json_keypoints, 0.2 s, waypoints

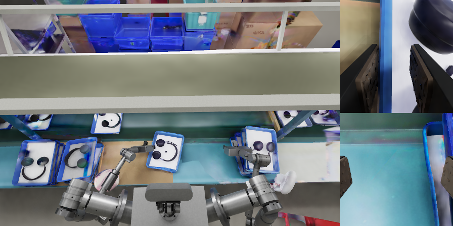R 372 -433 180, 55 4 -83, 1 -100 -4, 78. L 440 128 33, 40 -56 -72, -20 -82 53, 24. Camera -103 -1 1375, 54 -1 -84, -2 -100 0
{"right": {"points": [305.6, -437.6, 280.1, 371.2, -383.7, 182.2, 372.2, -481.5, 177.9]}, "left": {"points": [392.9, 195.7, 119.5, 436.0, 110.0, 44.2, 444.7, 145.9, 21.0]}}

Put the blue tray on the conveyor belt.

{"right": {"points": [305.6, -437.6, 280.0, 371.2, -383.7, 182.1, 372.1, -481.5, 177.8]}, "left": {"points": [392.2, 193.2, 114.7, 436.2, 109.7, 38.1, 443.7, 141.4, 17.6]}}
